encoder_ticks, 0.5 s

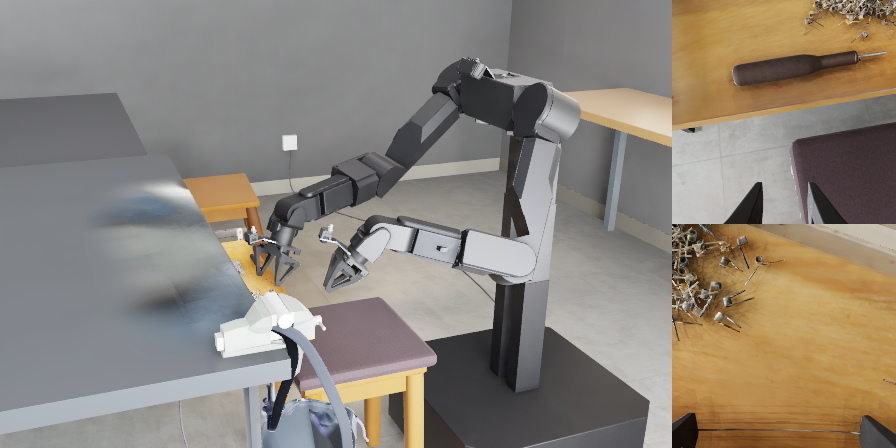R joints -54 -11 28 -31 -17 -6 61, 644 13 20, 38 13 -92, 31 -95 0, 79. L joints 26 -20 -24 87 25 12 -62, 551 196 61, 66 -12 -74, -18 -98 0, 22. Camera 1087 1681 787, -33 -88 -34, -94 35 0
1433,1920,2367,1694,1852,1982,2740,79,2348,1819,1774,3043,2338,2182,1339,22

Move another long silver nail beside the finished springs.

1432,1917,2368,1705,1854,1980,2729,77,2348,1819,1774,3043,2338,2182,1339,23
